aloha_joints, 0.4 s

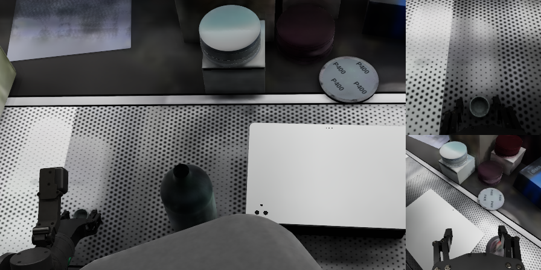R joints -25 42 57 -117 16 56 69, 365 -437 297, 76 32 -57, 37 -93 -2, 72. L joints -10 38 34 -100 -54 40 24, 490 183 16, 68 -19 -71, -27 -96 -1, 48. Camera 4 -4 948, 52 -8 -85, -29 -95 -9
[-0.181, 0.666, 0.600, -1.747, -0.947, 0.691, 0.414, 0.66, -0.443, 0.729, 0.990, -2.036, 0.273, 0.970, 1.205, 1.00]

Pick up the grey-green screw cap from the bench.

[-0.174, 0.667, 0.601, -1.746, -0.943, 0.672, 0.405, 0.45, -0.443, 0.729, 0.990, -2.036, 0.273, 0.970, 1.205, 1.00]
